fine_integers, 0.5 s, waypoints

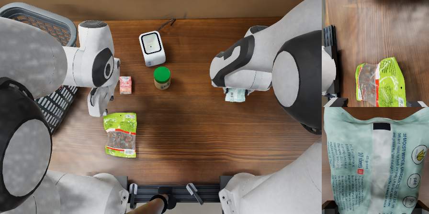R 369 -244 80, -23 1 -97, -11 -99 2, 64. L 292 222 163, -45 5 -89, 88 -14 -45, 58. Camera 26 26 902, 32 2 -95, 0 -100 -2
36858,-24379,8005,31064,-1810,-3662,6365,29157,22249,16305,-21003,-17962,4497,5824

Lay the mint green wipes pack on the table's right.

39270,-30781,7641,31197,-451,-3740,5915,28693,20044,12657,-20401,-18269,4572,5910
